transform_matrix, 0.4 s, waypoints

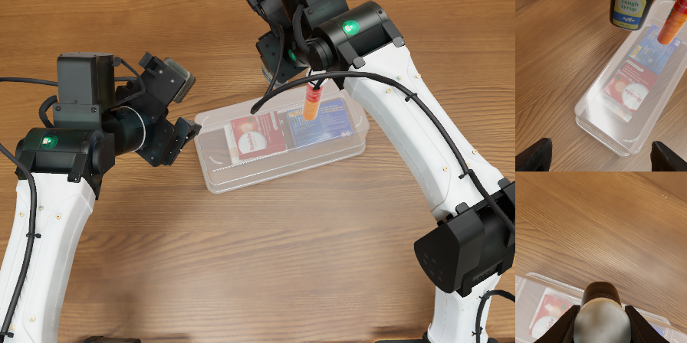R 462 -4 244, 49 30 -82, 55 -84 2, 30. L 353 147 243, 50 -47 -73, -67 -74 2, 63. Camera 28 37 923, 33 -1 -94, -3 -100 0
right matrix: 0.680 0.546 0.489 0.462 0.460 -0.837 0.296 -0.004 0.571 0.023 -0.821 0.244; gripper: 0.030
left matrix: 0.550 -0.671 0.497 0.353 -0.479 -0.741 -0.470 0.147 0.684 0.020 -0.729 0.243; gripper: 0.063

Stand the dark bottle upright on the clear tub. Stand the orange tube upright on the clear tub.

right matrix: 0.703 0.505 0.501 0.414 0.415 -0.863 0.287 0.023 0.577 0.006 -0.817 0.245; gripper: 0.016
left matrix: 0.518 -0.705 0.484 0.348 -0.502 -0.709 -0.495 0.185 0.692 0.014 -0.722 0.247; gripper: 0.064
